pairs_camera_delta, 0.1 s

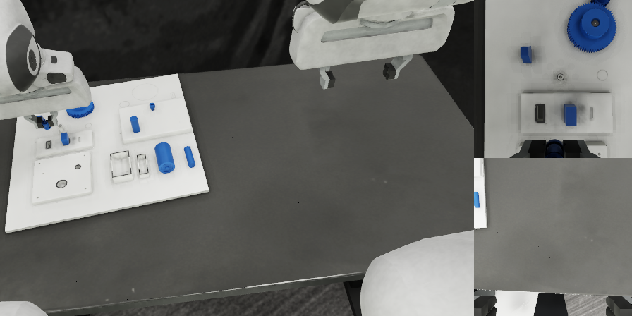R 170 -115 609, 2 65 76, 98 -16 11, 78. L -385 -73 885, -1 65 76, 97 -18 16, 12. Camera 700, 0 -66 -75

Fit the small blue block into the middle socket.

L: position x=-2 y=-24 z=+25 rotation rx=-1.0 ry=+0.2 rz=-0.7 grip=-4
